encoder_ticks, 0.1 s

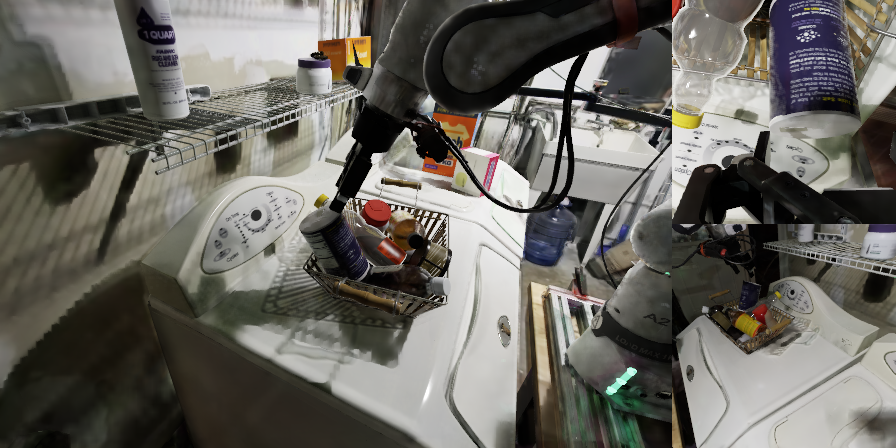R joints -42 -21 56 -132 28 140 -22, 548 164 215, 35 13 -93, -33 94 1, 88. Camera 345 629 467, 34 -79 -51, -90 -43 6
1569,1815,2681,549,2366,3643,1799,88

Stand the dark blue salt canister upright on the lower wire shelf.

1576,1816,2679,539,2376,3658,1783,89
